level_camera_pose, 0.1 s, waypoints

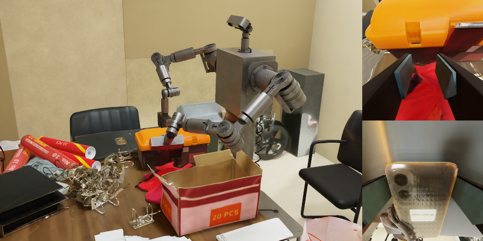R -93 885 2102, 0 100 -1, -36 1 93, 82. L -88 780 1735, -18 62 77, 97 0 22, 33. Camera 934, 0 34 94, 100 0 0
R477721775500600499464501593082 L478695684482562577597500522033

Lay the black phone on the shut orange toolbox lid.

R478721776500600499464501593082 L478695684483562577598500522033
